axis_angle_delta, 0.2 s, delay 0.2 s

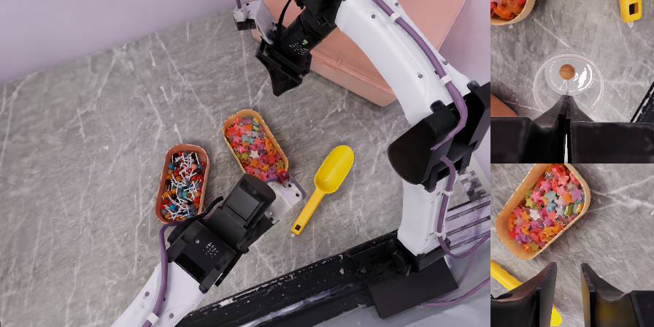R 415 -169 163, 5 55 -83, 79 -53 -31, 25. L 181 -19 106, 14 -44 -89, -95 -32 1, 2. Camera 146 -8 752, 23 -7 -97, -35 -94 -1

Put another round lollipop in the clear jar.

right position: 0.0 0.0 0.0; rotation: 0.82 -0.38 0.42 0.1; gripper: 2.5
left position: -1.3 -0.8 0.0; rotation: -0.37 -0.74 0.57 3.0; gripper: 0.0
